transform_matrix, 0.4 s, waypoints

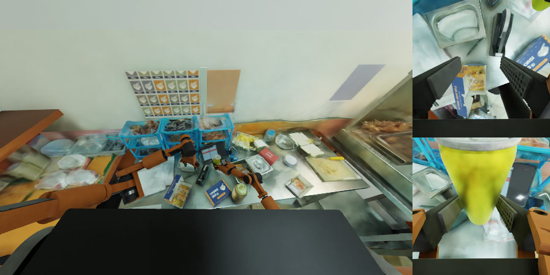R 547 -89 156, 69 44 -58, 53 -85 -1, 52. L 463 105 223, 8 2 -100, -33 -94 -4, 64. Base. Camera 56 -1 961, 69 0 -73, 0 -100 1
right matrix: 0.498 0.529 0.687 0.547 0.299 -0.849 0.437 -0.089 0.814 -0.012 -0.581 0.156; gripper: 0.052
left matrix: 0.942 -0.326 0.082 0.463 -0.328 -0.944 0.016 0.105 0.072 -0.042 -0.997 0.223; gripper: 0.064
base: 0.000 0.000 0.000

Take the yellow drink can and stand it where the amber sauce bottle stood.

right matrix: 0.498 0.508 0.702 0.609 0.286 -0.861 0.420 -0.148 0.818 -0.009 -0.575 0.108; gripper: 0.012
left matrix: 0.660 -0.748 0.071 0.470 -0.751 -0.660 0.023 0.145 0.030 -0.068 -0.997 0.145; gripper: 0.066
base: 0.000 0.000 0.001
